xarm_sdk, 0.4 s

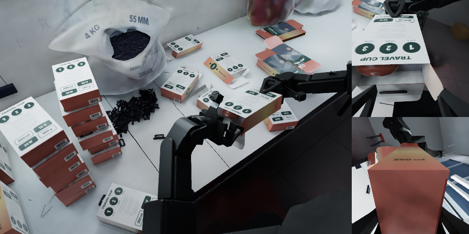R 392 -191 241, -8 99 10, 31 -7 95, 55. L 357 3 270, -9 -91 -40, -95 -4 30, 79. Camera 77 399 832, 54 -37 -75, -58 -82 -1
right.set_servo_cartesian([392.0, -190.9, 240.7, 83.7, -17.8, -173.3])
right.set_gripper_position(464)
left.set_servo_cartesian([356.7, 3.4, 269.9, 142.8, -59.7, -54.2])
left.set_gripper_position(674)

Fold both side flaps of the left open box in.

right.set_servo_cartesian([392.6, -190.8, 240.5, 83.7, -17.7, -173.6])
right.set_gripper_position(425)
left.set_servo_cartesian([384.5, -11.0, 259.5, 142.3, -58.8, -53.0])
left.set_gripper_position(681)
